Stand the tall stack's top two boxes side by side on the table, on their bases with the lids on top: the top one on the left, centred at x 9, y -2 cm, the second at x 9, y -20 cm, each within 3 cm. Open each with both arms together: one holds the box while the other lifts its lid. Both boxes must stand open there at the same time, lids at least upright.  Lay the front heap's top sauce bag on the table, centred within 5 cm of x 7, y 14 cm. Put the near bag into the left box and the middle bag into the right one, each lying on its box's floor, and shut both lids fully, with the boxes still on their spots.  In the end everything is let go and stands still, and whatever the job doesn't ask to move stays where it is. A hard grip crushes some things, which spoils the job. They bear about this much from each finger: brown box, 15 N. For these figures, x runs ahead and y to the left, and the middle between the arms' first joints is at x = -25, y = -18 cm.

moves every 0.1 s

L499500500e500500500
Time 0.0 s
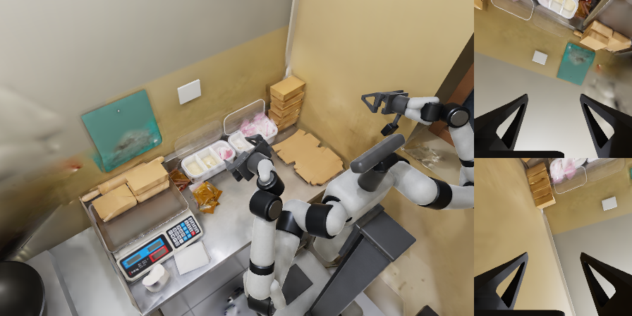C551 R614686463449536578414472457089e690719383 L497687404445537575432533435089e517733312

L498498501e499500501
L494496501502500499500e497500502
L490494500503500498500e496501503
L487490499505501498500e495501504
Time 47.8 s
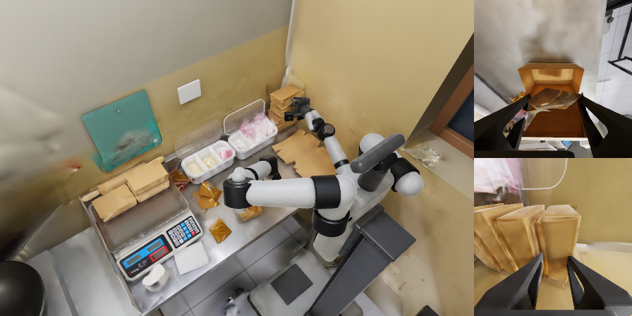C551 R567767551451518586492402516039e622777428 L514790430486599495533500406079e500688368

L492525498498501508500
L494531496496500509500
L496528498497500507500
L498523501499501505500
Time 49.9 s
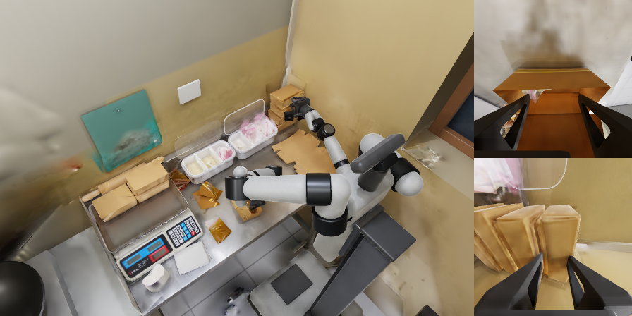C551 R567767551451518586492402516039e622777428 L512803430474596492531500405083e501697377

L506462501503499491500
L503470499502498492500
L504480498500505495500
L508487497499513496500
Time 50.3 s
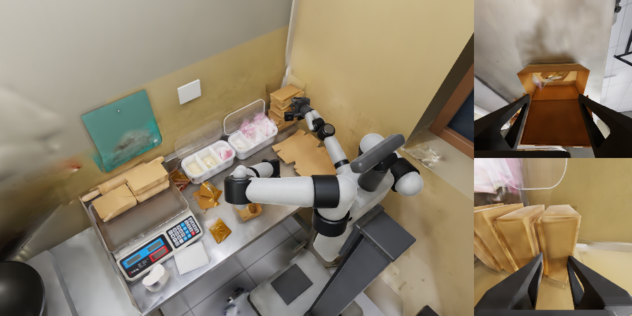C551 R567767551451518586492402516039e622777428 L515792431483598496525501403083e501688370

R500489497 L509490497499518498500
R500479494 L506491497499519499500
R503472486500497500500 L507492497499519499500
R506475481499494500500 L507491497499519500500e503490488
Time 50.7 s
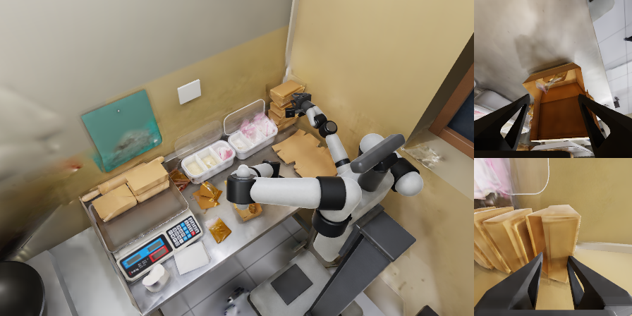C551 R566757547449517584491401515039e623777427 L518789430484599501497500400083e503682367

R506479474498490499500 L507492497499518500500
R505484470497488498500 L507494496499516499500
R502489476497490498500 L504496496499511500500
R492492478496489499500 L504496497499512500500
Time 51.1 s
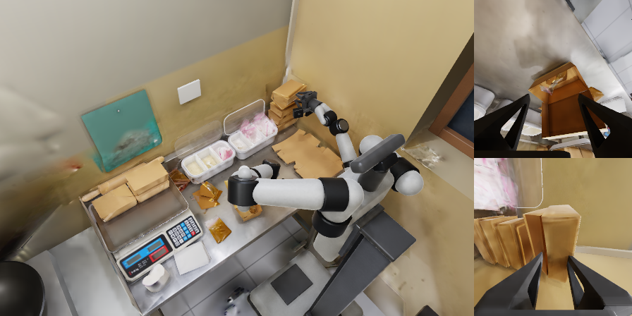C551 R567750537437521575488402517039e628778425 L521787430486599504476500403083e504680364

R481493474495485501500 L507496498499515500500
R484492479497488501500 L504497498500511500500
R485494481497489500500 L503498499500511500500
R480493476496487501500 L506499500500514499500
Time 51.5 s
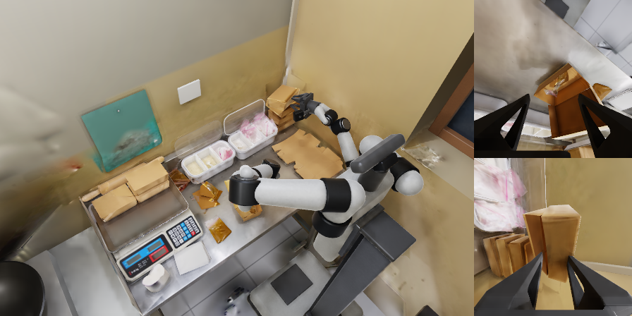C551 R560749529425524562486403521039e630777426 L525786429487599505458500409083e505678363

R481492477497488501500 L505499500500512500500
R481494475498488501500 L504499501502511502500
R480498469498486501500 L505500502504512504500
R483499471498487500500 L508501502504511503500
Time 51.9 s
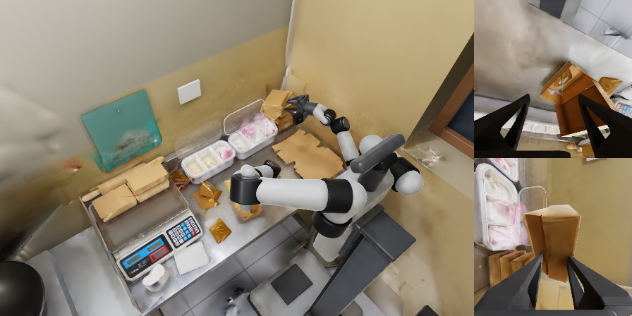C551 R552746519415524547484404521039e631777426 L526786429485598511444501417083e505677363

R487503470500488499500 L511501502504511504507
R488506465502487499500e505503492 L509502502506511505507
R487509461502486499500e506503490 L510502502507510505505
R490510463501487499500 L509502503507509506500
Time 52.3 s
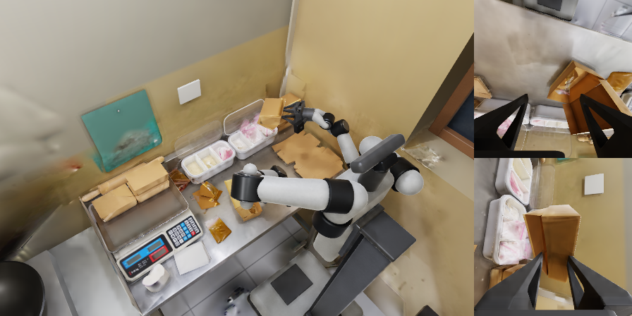C551 R547748506409525533479403515039e633777424 L529788430481596521433503426089e506676364

R491510462502487499500 L510503504506510506500e497507502
R492511461502487499500 L511504504506510505500e495510502
R495508473501491499500 L507505500503505503500
R495507474501491499500 L505506498503505503500
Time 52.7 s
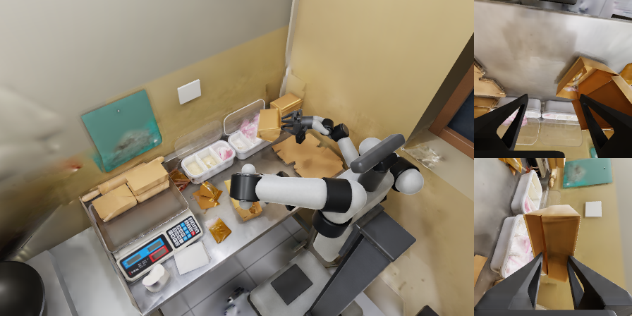C551 R545752494406526520475404509039e637778422 L532788432478592532424504435089e505679366

R493508467502489500500e503502492 L507506500505508505500
R491510460502487500500e503503490 L511507500505510505500
R495507474501492500500 L510505502503506502500e494513500
R497506474501491500500 L510505503504507502500e492516498
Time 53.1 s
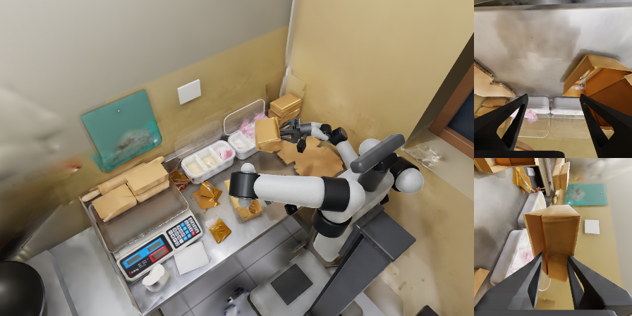C551 R542755483404526508474403503039e639778420 L535790433477588541416504445089e505681368

R497510467502488500500 L508507500505508505500
R496513463502486499500 L508509496505508506500
R503519469502488498500 L512509500506508506500
R510523473502489497500e509500493 L512510503507509506500e492524504
